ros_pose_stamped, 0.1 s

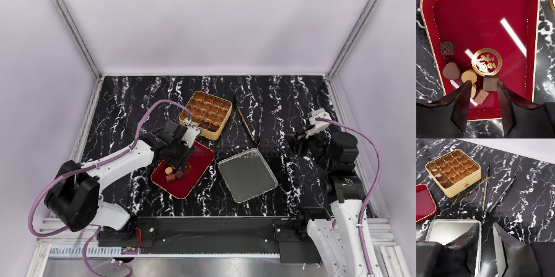R 248 -238 247, 88 41 -25, 43 -90 0, 22. L 236 131 76, 38 -29 -88, -61 -79 0, 36. Camera -186 22 938, 52 0 -86, 1 -100 0
right_pose: {position: {x: 0.2483, y: -0.2378, z: 0.2471}, orientation: {x: -0.770, y: -0.172, z: -0.599, w: 0.134}}
right_gripper: {position: 0.0221}
left_pose: {position: {x: 0.2364, y: 0.1314, z: 0.0765}, orientation: {x: 0.917, y: -0.315, z: 0.232, w: 0.078}}
left_gripper: {position: 0.0360}

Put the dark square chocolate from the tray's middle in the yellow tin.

right_gripper: {position: 0.0217}
left_pose: {position: {x: 0.2279, y: 0.1306, z: 0.0677}, orientation: {x: 0.905, y: -0.335, z: 0.249, w: 0.087}}
left_gripper: {position: 0.0364}
